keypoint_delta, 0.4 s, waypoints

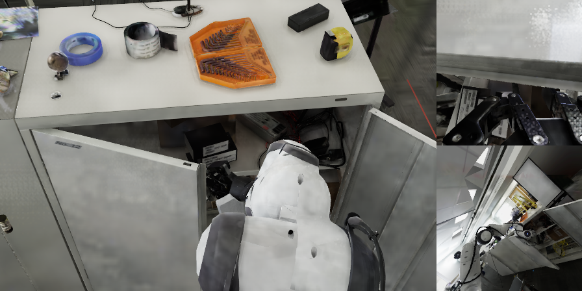R -27 975 763, -70 34 63, -24 -94 24, 36. Camera 855, 0 75 66, 100 0 0

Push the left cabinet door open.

R468472422499495500501504497
